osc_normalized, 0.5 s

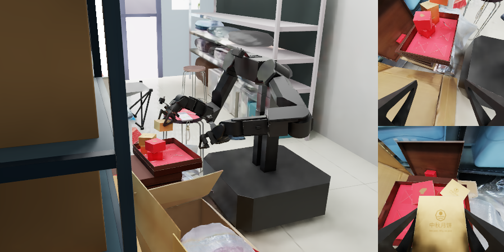R 494 -111 171, 74 16 -66, 13 -99 -8, 80. L 366 248 165, 24 -65 -72, -94 -33 -2, 99. Camera 989 1685 829, -32 -88 -34, -94 34 0

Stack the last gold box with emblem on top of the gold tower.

[0.340, -0.135, -0.006, -0.012, 0.053, -0.041, -0.56, 0.000, 0.000, 0.000, 0.000, 0.000, 0.000, -0.99]
